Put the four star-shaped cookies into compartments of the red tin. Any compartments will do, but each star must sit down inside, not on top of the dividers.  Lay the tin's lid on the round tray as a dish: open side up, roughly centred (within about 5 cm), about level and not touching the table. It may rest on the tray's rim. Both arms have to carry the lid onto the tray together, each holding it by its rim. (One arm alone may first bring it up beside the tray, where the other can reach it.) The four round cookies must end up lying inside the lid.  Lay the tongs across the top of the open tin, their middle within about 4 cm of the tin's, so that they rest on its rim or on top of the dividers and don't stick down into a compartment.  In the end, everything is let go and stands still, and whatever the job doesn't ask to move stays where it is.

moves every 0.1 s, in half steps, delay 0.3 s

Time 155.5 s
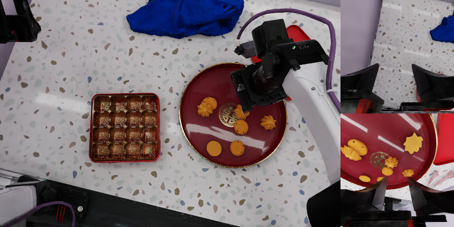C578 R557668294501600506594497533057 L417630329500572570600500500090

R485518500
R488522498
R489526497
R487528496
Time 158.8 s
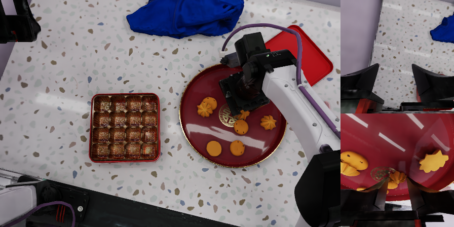C578 R553681293500600502593499536051 L417630329500572570600500500090

R497518510504502501480
R497518510504502501480
R497518510504502501485
R498518508504502501488
R498518508502502501488
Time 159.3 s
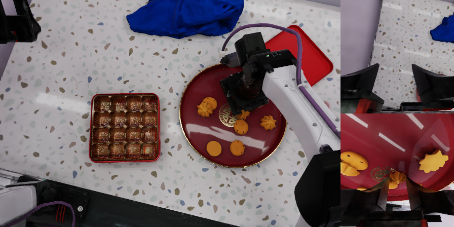C578 R553681293500600502593499536043 L417630329500572570600500500090

R498518508502502501488
R498490508
R496464507
R488430507510500507490
R481398507521496513490
R464380502532492520490
R450362500543488525490
R434372491548484529490
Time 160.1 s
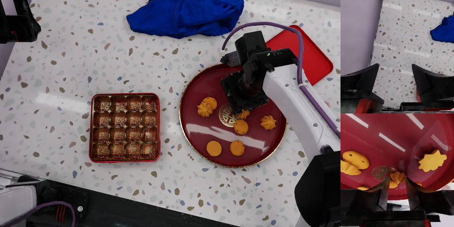C578 R552679293498600503593501536043 L417630329500572570600500500090

R423392492549482531490
R416416494549484531490
R410426500549484531490
R430440510542490527490
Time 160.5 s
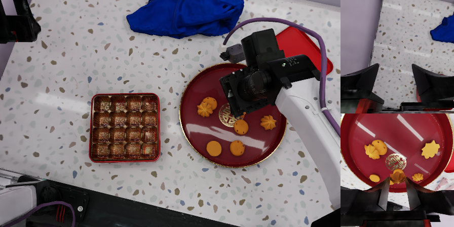C578 R545663290486597519590504542043 L417630329500572570600500500090

R425438515544492528490
R421438514547494531490
R433444513540496527490
R422438510543494530490
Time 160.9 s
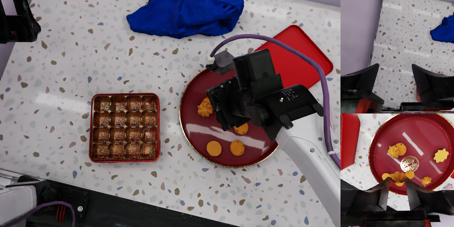C578 R534658286474591532586507551043 L417630329500572570600500500090

R416432516548494533490
R431442515541496529490
R422438510545494532490
R416432516548494535490
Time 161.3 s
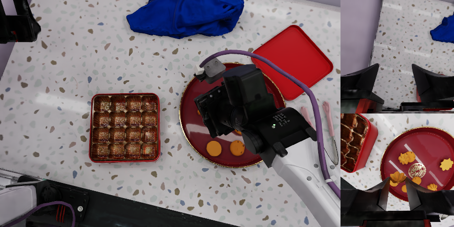C578 R525656284464584542582507557043 L417630329500572570600500500090

R430438517543496532490
R419434513547494533490
R416428516550496536490
R430432517545500532490
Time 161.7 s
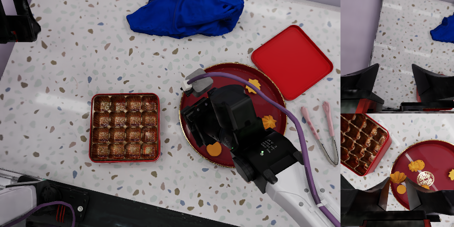C578 R514656280453574548577507563043 L417630329500572570600500500090

R423428514548498535490
R419422519551500538490
R434426520546502535490
R423426512547498537490
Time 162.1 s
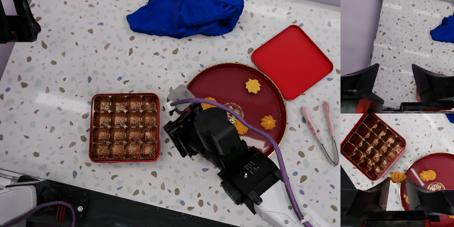C578 R504656277444563553572506569043 L417630329500572570600500500090

R418426515550498542490
R434434518543502536490
R431452513533504529490
R436456518524508524490
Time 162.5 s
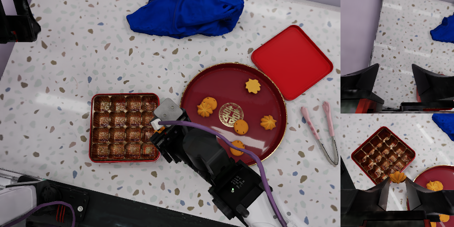C578 R494654275435548559568502574043 L417630329500572570600500500090

R437460515521510521490
R442464512517510520490
R456452520517510520490
R467448528516510522490
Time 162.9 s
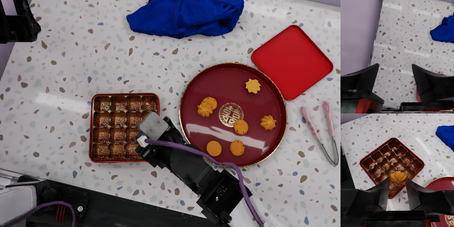C578 R484657272431541559565499576043 L417630329500572570600500500090

R474448532515510521490
R474452530515510521490
R475456526513510521490
R476458524513508521490
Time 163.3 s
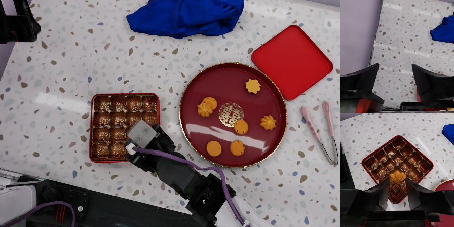C578 R481660271431540560565498576043 L417630329500572570600500500090

R477458522513508521490
R479462521513508519490
R482462520511508518490
R484460518511508518490
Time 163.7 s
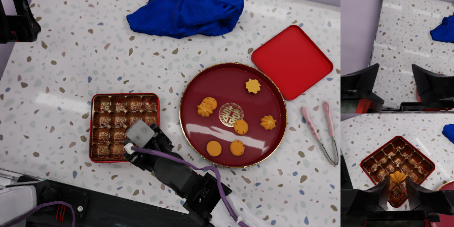C578 R480662272431539561566499575043 L417630329500572570600500500090

R488458519509508517490
R490458518510508516490
R490460518510506516490
R491460516508506515490
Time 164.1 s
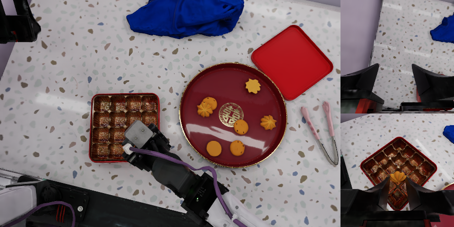C578 R478662272431537562566499575043 L417630329500572570600500500090

R492464514509506513490
R495472511505504510490
R495478509505504506490
R496484505
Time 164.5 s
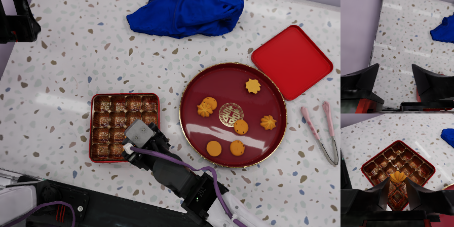C578 R478660273431534564567500574043 L417630329500572570600500500090

R497488503
R496490501
R496490501
R496490501
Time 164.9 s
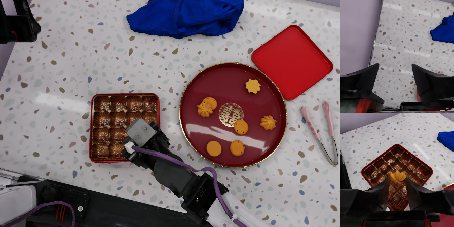C578 R478659274431531565569500572043 L417630329500572570600500500090

R498490501
R498494501
hold
hold
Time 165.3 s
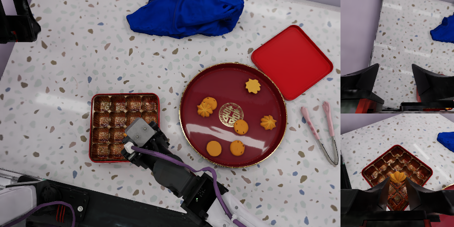C578 R477658274431531566569500573043 L417630329500572570600500500090

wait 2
R501510498
R501520496500502500490
R501534496
R501548496
R505560497
R509566497
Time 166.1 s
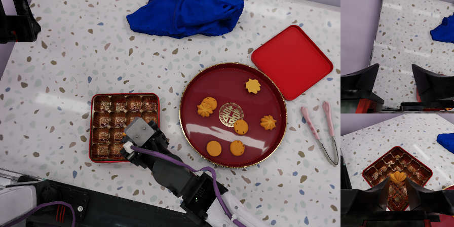C578 R476657274431529566569500573043 L417630329500572570600500500090

R512554493495502494490
R512540493
R512532493
R512532493
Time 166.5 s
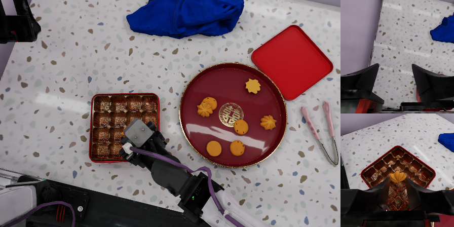C578 R476661275431529566569500572043 L417630329500572570600500500090

R513532491
R511530493
R508524494497500497514
R505518497498500499514
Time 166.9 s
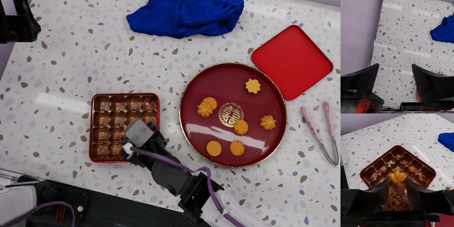C578 R476661275431528566569500572043 L417630329500572570600500500090

R505516497498500499512
R505516497
R502510499
hold
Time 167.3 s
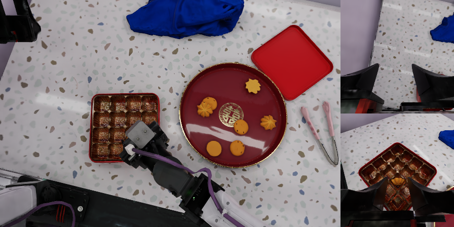C578 R477663274431529566569500572056 L417630329500572570600500500090

hold
R500486500
R500468500
R512444502
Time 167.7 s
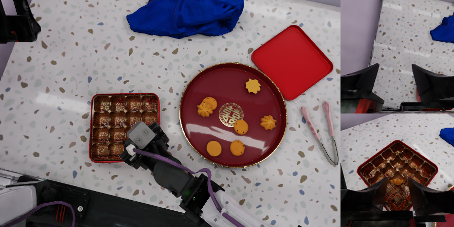C578 R477664274431530566569500572056 L417630329500572570600500500090

R522416504
R547410510497498495500
R568422516493496489500
R572452517489494482500
R576478512481490471500
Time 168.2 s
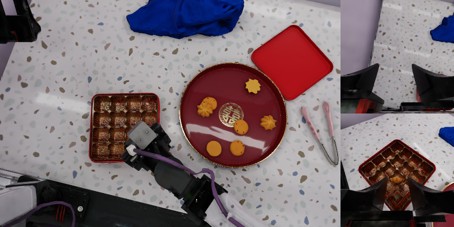C578 R480659273432531566570500572056 L417630329500572570600500500090

R577492502477486466500
R568494497478484468500
R576492498476484468500
R579492494475482465500
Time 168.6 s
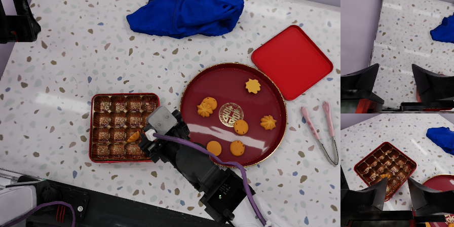C578 R492654278436541565571499571056 L417630329500572570600500500090

R571490492476484468500
R578490490476484468500
R581492487474482467500
R575492487478482470500
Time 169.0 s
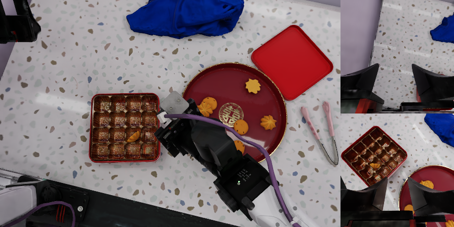C578 R504655281442558558569497572056 L417630329500572570600500500090

R583492489476484470500
R584502485471482466500
R576508483472482469500
R582512485468482467500
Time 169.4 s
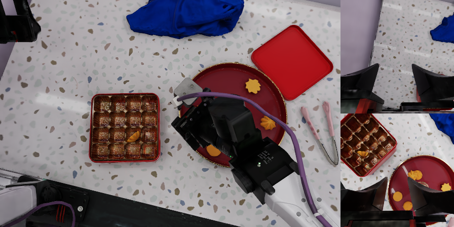C578 R516654283449570550567495574056 L417630329500572570600500500090

R587516480466482467500
R577510481469484472500
R582508483469484470500
R586508478466482469500
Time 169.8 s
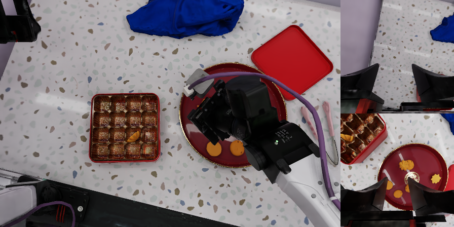C578 R527655285459582540563494577056 L417630329500572570600500500090

R577506479469484470500
R587510482468486467500
R594512478467486465500
R585506480470488468500
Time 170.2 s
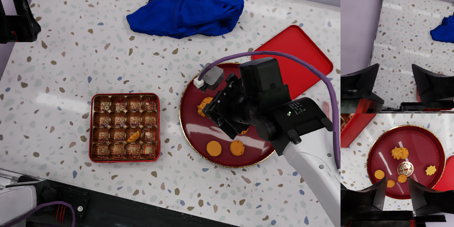C578 R539657287469591528559495580056 L417630329500572570600500500090

R591510481468488467500
R594514478467486465500
R583510481469488470500
R583520481474490475500
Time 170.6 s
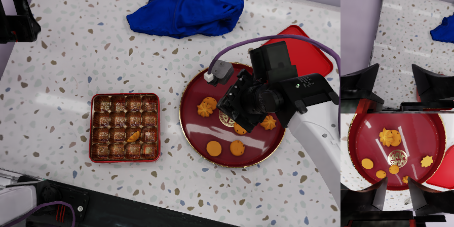C578 R550661288482597517556496583056 L417630329500572570600500500090

R577520479480492484500
R570520481484492489500
R562520481486492492500
R541518475485492495500
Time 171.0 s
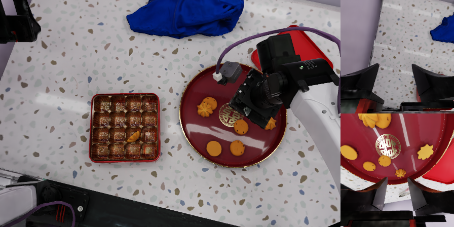C578 R561665289493599508554497584056 L417630329500572570600500500090

R526524476487492496500
R515526477488494498500
R515528479488494498500
R515526479488496498500
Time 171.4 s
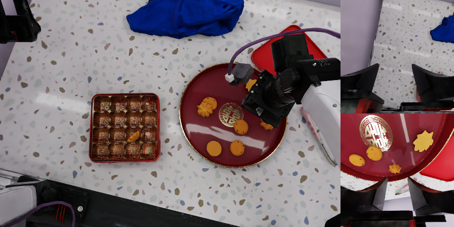C578 R568668289496600506553497585056 L417630329500572570600500500090

R514522481490496499500
R515520479490496499500
R513518479490496499500
R513520479490498499500
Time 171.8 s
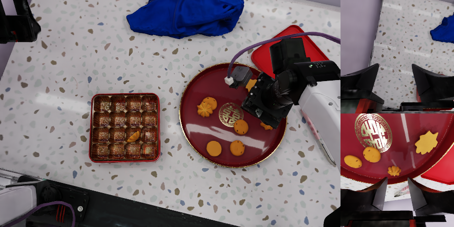C578 R569672289496600505552498585056 L417630329500572570600500500090

R511514478490498499500
R511510478490498499500
R509504478489498501500
R509502478489498501500
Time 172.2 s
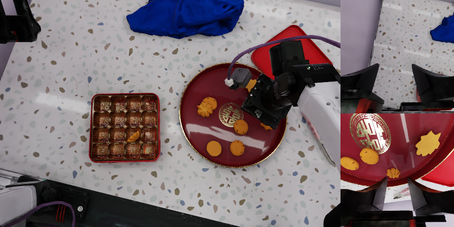C578 R569674289496600506552497586056 L417630329500572570600500500090

R509502476487498500500
R509502476488498498500
R507502475488498498500
R504500478490498499500
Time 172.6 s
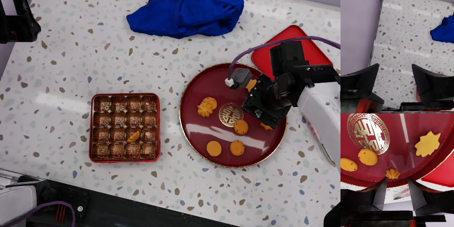C578 R570675290496600506552497585056 L417630329500572570600500500090

R503500482492498500500
R502500488
R502500494
hold
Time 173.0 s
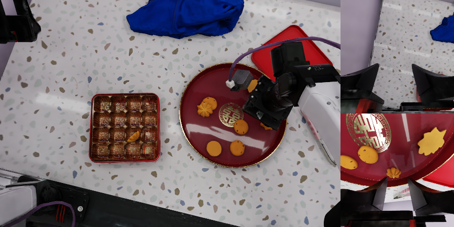C578 R571675288496600503551500586056 L417630329500572570600500500090

hold
hold
hold
hold
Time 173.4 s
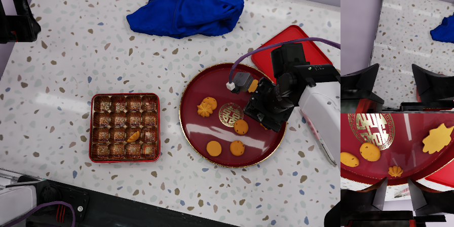C578 R571675287496600501551501586056 L417630329500572570600500500090

hold
R494502498
R489506495
R489514495
R490522497
R493526502
R491530508506500502500
R491528510506500502500
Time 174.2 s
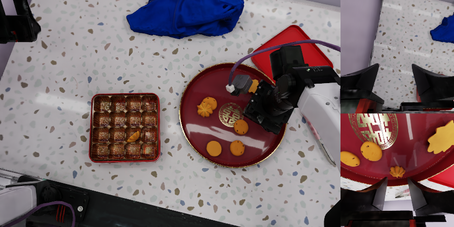C578 R571677285496600498551503586056 L417630329500572570600500500090

R490526512506500502500
R492520512506500500500
R492516512506500500500
R491514510506500502500
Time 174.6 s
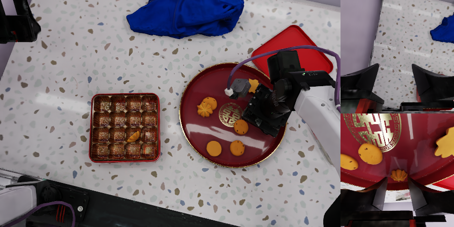C578 R571681284496600498551503586056 L417630329500572570600500500090

R491514510
R491514510506502502494
R491514510506500502494
R491514510506502502495
R488514507
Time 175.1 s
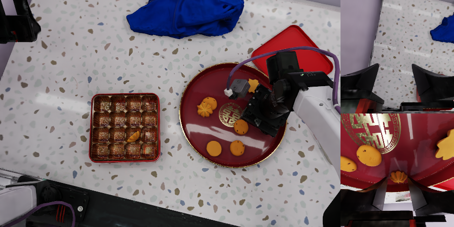C578 R571681284497600499551503586054 L417630329500572570600500500090

R488512505
R488512505
R488512505503500503481
R488512505503500503481
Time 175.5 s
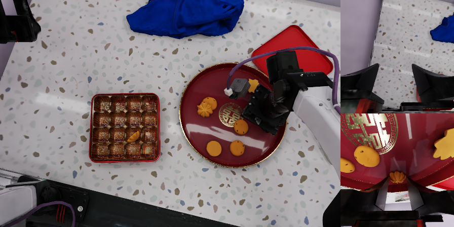C578 R572681285498600500551501586049 L417630329500572570600500500090

R487512500501500504487
R487512500501500504488
R485512500501500504488
R485512500
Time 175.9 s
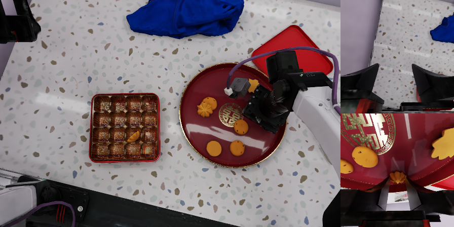C578 R572681285499600501551500586043 L417630329500572570600500500090

R485484500
R485456500
R470418497505500512490
R454382499511502518490
R427362501523504528490
R404354498533508537490
R392376492533508541490
R390402492532508541490
R401430489524508537490
